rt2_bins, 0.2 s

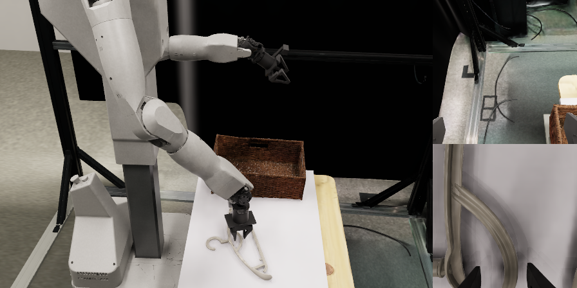R 416 -312 23, 0 0 -100, 97 26 0, 34. L 598 272 392, 80 4 -60, -3 -99 -11, 89. Base. Camera 393 -1547 1277, -4 82 -56, 100 5 0

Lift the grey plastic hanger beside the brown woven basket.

0 127 129 126 128 129 129 255 128 128 128 128 128 128 2 128 128 128
